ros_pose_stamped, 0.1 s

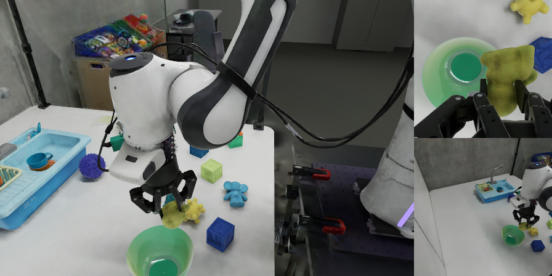R 509 135 173, -8 -8 -99, -86 -50 11, 37. Camera 354 549 646, 15 -83 -54, -98 -17 0
pose: {position: {x: 0.5092, y: 0.1346, z: 0.1727}, orientation: {x: 0.866, y: -0.497, z: -0.017, w: 0.054}}
gripper: {position: 0.0370}

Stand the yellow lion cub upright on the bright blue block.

pose: {position: {x: 0.4679, y: 0.1004, z: 0.1783}, orientation: {x: 0.850, y: -0.496, z: -0.174, w: -0.024}}
gripper: {position: 0.0000}
